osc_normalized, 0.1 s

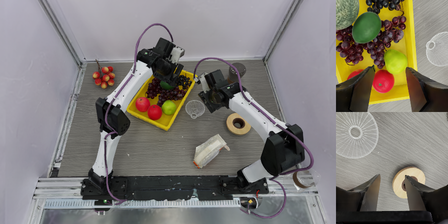R 331 -196 157, 52 3 -85, 51 -81 28, 43. L 441 11 201, 43 -35 -83, -58 -81 4, 49. Camera -170 -1 952, 50 2 -86, 0 -100 -3

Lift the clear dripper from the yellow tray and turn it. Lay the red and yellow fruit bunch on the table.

[-0.052, 0.133, -0.054, -0.051, 0.014, 0.124, 0.01, 0.098, 0.159, -0.010, -0.006, -0.015, 0.052, -0.13]
